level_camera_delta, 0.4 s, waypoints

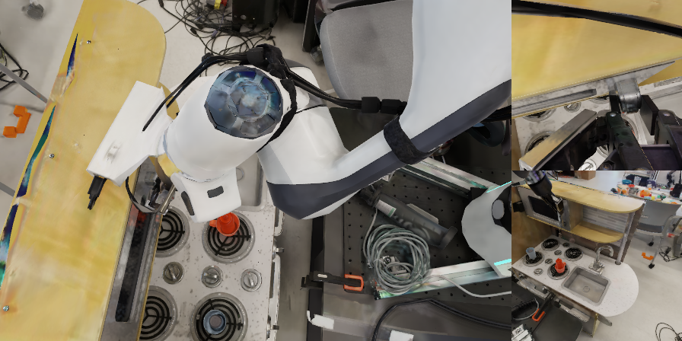R -155 590 232, -44 89 15, 32 0 95, 27. Camera 952, 0 92 39, 100 0 0

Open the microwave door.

R520500495499506496473
